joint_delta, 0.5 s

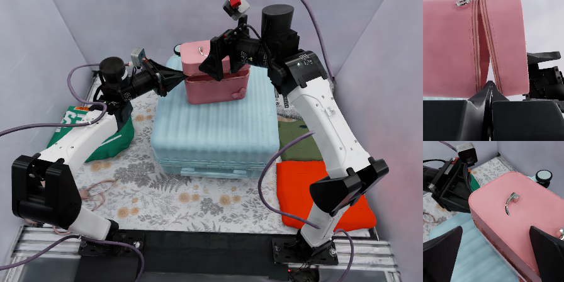R joints 28 105 124 -34 -29 -2, 409 5 424, 52 82 -25, 83 -55 -8, 89. L joints -11 90 69 21 41 -90, 415 87 357, 62 -79 -1, 2 0 100, 0. Camera -97 -3 847, 51 0 -86, 3 -100 1

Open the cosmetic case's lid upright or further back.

R436354343536432462501 L485504557456453494500
